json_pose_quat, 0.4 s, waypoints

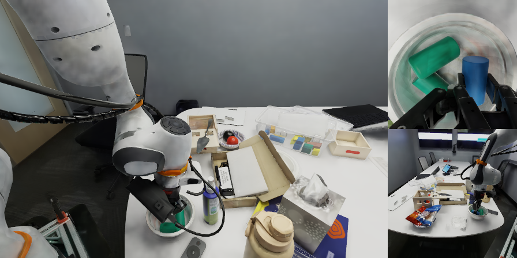R 317 23 51, -9 19 -98, -12 97 20, 31. Camera 134 -337 602, 57 63 -54, 72 -69 -5
{"arm": {"position": [0.317, 0.023, 0.051], "rotation": [0.038, 0.066, -0.992, -0.099], "gripper": 0.031}}

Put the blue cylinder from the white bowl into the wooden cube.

{"arm": {"position": [0.326, 0.036, 0.132], "rotation": [0.049, 0.218, -0.970, -0.098], "gripper": 0.000}}
